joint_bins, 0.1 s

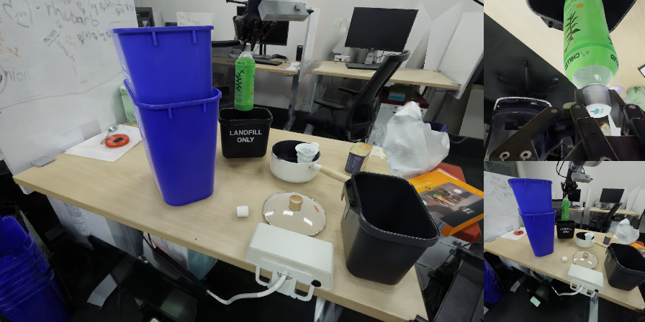R joints 3 42 -5 -61 -3 134 10, 878 -9 383, 52 -8 -85, 17 99 1, 29. Camera 258 510 469, 65 -54 -53, -62 -78 3

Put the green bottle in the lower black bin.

128 128 128 125 128 131 128 1
